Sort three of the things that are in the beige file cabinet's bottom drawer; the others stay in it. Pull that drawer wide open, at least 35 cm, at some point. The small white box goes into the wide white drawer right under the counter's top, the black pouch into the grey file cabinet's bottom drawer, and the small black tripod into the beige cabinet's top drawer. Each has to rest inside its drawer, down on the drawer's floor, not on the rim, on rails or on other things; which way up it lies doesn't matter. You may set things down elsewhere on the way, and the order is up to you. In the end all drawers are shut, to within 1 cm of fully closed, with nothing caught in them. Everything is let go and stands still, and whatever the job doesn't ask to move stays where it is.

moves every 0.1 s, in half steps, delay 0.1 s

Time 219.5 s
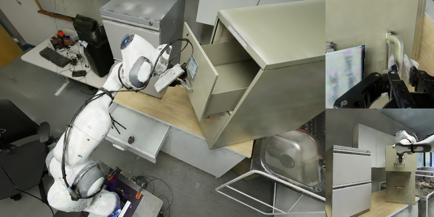C555 R526647385566573517429568482013e422645282

R349518459497502510490
R349518459498502508490
R350518460498502508490
R352518461498502508490
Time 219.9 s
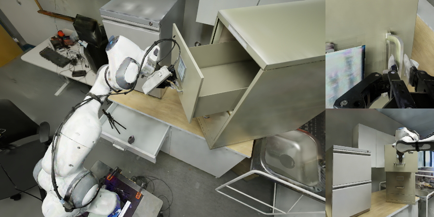C555 R514647382565574517428567482013e418643274

R353518459498502508490
R355518460499504506490
R357518461499504506490
R357518461499504506490
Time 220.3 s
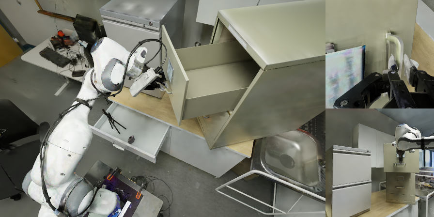C555 R501647379564575517428567481013e415643267

R358518462499504506490
R358518462499504506490
R361518461500504504490
R361518461
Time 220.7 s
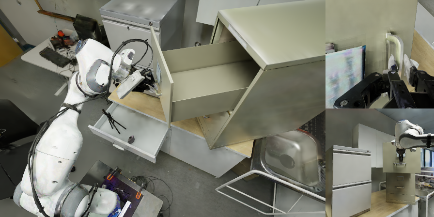C555 R489647376564575517427566481013e412643261

R363518461
R387516467
R392516469
R401516471
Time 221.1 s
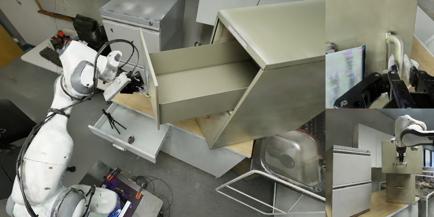C555 R477647373564575517427566481013e410644256

R407516472
R419516474
R441514480
R459512484
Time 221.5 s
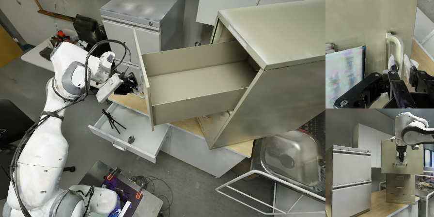C555 R471647372564575517427566481013e409644254

R470510488
R477510489
R483508489
R488506492
R493504492
R495504493
R495504493
R495504493
R495504493
R495504493
R495504493
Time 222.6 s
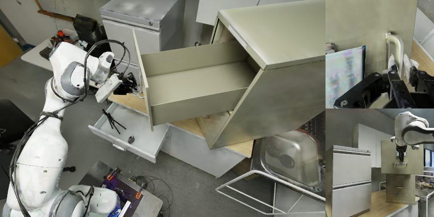C555 R470647372564575517427566481013e409644254

R495504493
R495504493
R495504493
R495504493
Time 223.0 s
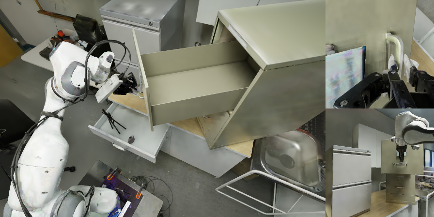C555 R470648372563576518426565482013e410644254

R495504493
R495504493
R495504493
R495504493
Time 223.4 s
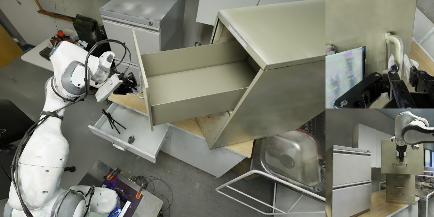C555 R470648372563576517426565482013e410644254

R495502493497502501514
R496500494497502501514
R480482490497502501516
R467462495498498499509
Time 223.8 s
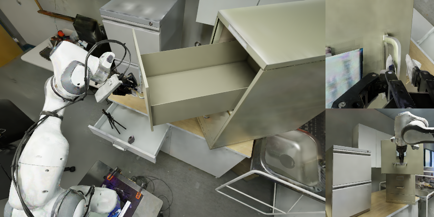C555 R470648371562577515425564483023e410644255

R452448521501496498509
R438446545502496496508
R450458551502496496506
R458468571502496496512
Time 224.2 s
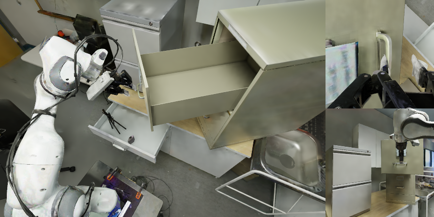C555 R462644371562577514425564483036e410644257

R467474580501496498512
R470474583501498498512
R472474580502498496507
R478474572504498497509
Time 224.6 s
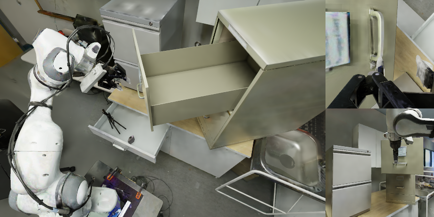C555 R455643379562577514425563482048e410643266

R485474562504496497509
R490472551503496495507
R495472542503496495500
R498474537503498495500
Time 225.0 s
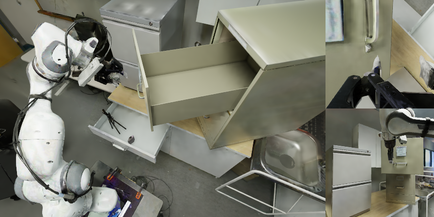C555 R450643386561578514424562482057e409643274

R501474534503498495500
R504474533504498493500
R504474533504496493500
R505476531504496493500
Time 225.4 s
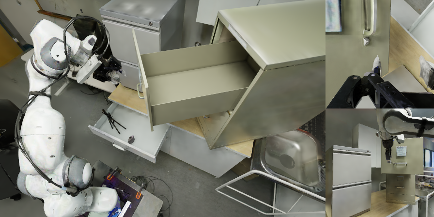C555 R448642389561578514424562482057e409643277

R507476526504496493500
R510478521504498493500
R513478515504498493500
R513478513503496495500
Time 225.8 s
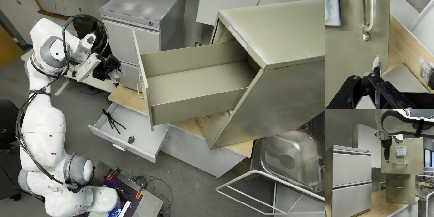C555 R447642391561578514424562483057e409644279

R513478513503496495500
R513478513503496495500
R513482513501496494500
R512488512500496496500
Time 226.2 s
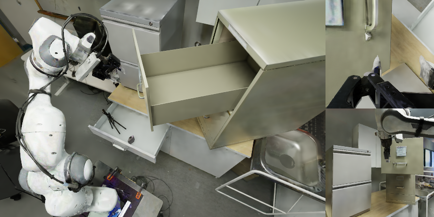C555 R448641391562577515424563484057e409644280

R508492511
R507496508
R506498505
R504498502
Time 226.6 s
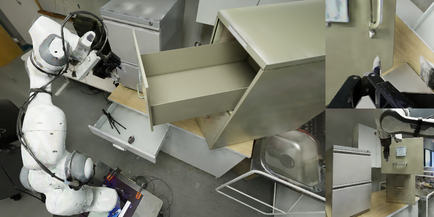C555 R449640392563577515425564483057e409644281

hold
hold
hold
hold
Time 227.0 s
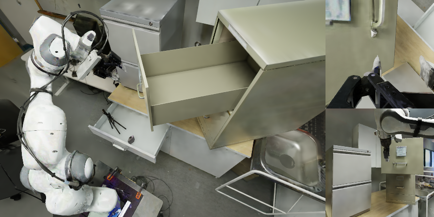C555 R449639393563576515426564482057e409644281

R497502501e499498493
R492508507502494501500e501498489
R484516519501486503500e502498483
R472528529501478507500e503496477
R459542538501470512500e507496468
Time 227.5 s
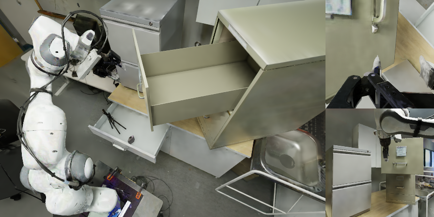C555 R448639395562576519427565480057e409644281

R447554541502464514500e510494456
R436562544505458518500e514492444
R425570543507452521500e518492435
R417576542509448527500e526494428
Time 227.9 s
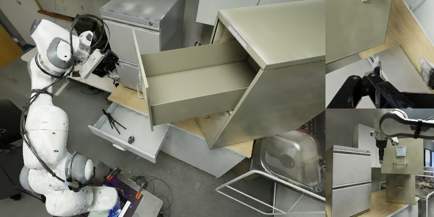C555 R441645405553579531428561468057e410644279

R410584538512446530500e535494424
R405588535514444536500e542496423
R400592531516444539500e554500422
R396594525520444545500e562502424
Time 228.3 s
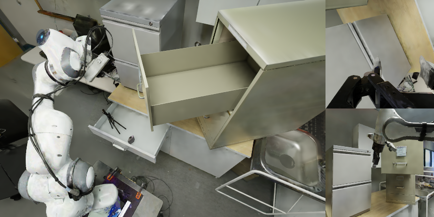C555 R428653416532581548432555452057e413643273

R396596520522448551500e574506427
R398596512524452554500e583512432
R404598504526458560500e593516439
R410604498525464562500e600522447
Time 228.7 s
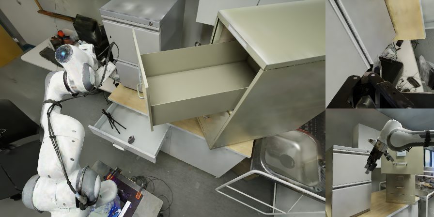C555 R415663424501577563434548442057e420644267

R419610492525470563500e608526457
R429620485522476564500e614532467
R437634478517484564500e617538480
R445648471512492562500e618542491
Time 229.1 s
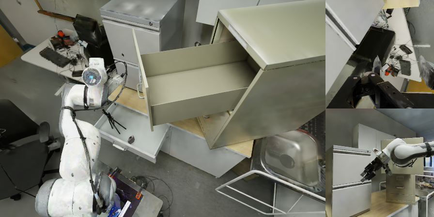C555 R407676428473563572430539440057e431646263

R451664465508498557500e617546502
R453678455503502553500e616550513
R454690444497506547500e612554522
R455698433490508542500e608556531
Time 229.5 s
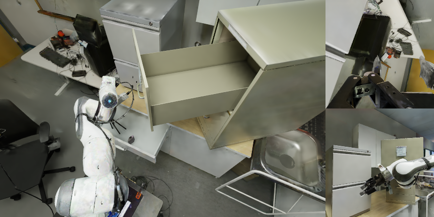C555 R405698426462551577421525444057e444650264

R455700424485508535500e600558536
R455696415483508530500e591558541
R453686410481508524500e583558543
R452672407479506521500e575554543
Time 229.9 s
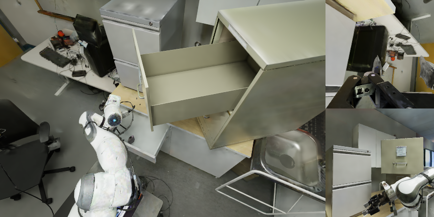C555 R403725418462550578414512450057e454655269

R453652410479506516500e564550543
R457628419481502511500e555546538
R463604430484500510500e547540532
R467576446487498509500e539534526
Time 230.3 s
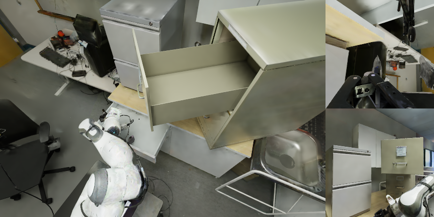C555 R401745408464555575411505454057e460660274

R470552461491498509500e531528518
R472534475494498508500
R474526480496498507500
R473524482496496507500
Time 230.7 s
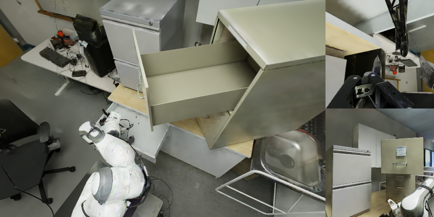C555 R400750404464556574411503455057e462661275

R473522482496496507500
R472522484495496506500
R476518486496496507500
R485512490
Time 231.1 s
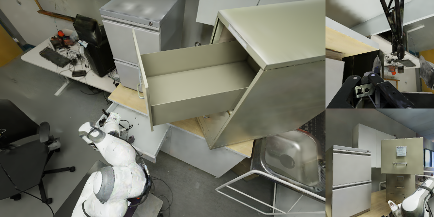C555 R398752403463557573411501454057e463662276

R491504496
hold
hold
hold
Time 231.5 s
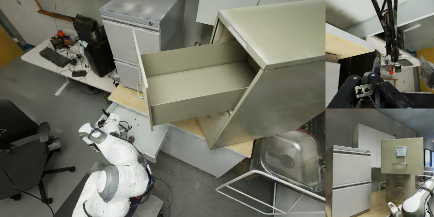C555 R396753402460556573412499453057e465664277

R504500502
R504500502
R504500502
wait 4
R493518523497500496500
R481536544496500496500
R481534544496500496500
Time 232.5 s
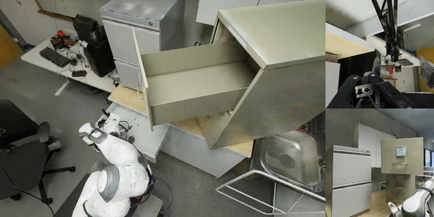C555 R396754403460556572412499453057e465665278

R474536554496502496500
R475532555
R480532555
R486524542
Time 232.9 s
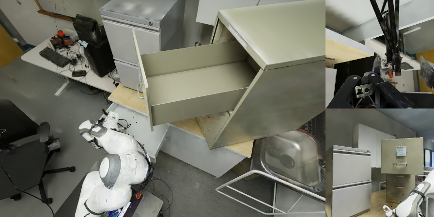C555 R392760409461558571412499453057e464666289

R489520537498502499500e476500544
R490516533e480500537
R492516530
R494512522
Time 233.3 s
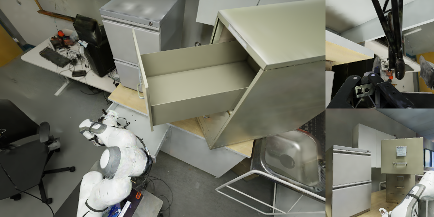C555 R391763413461559571412500452057e462668296

R492508521
R492506521
R492508521
R491510522
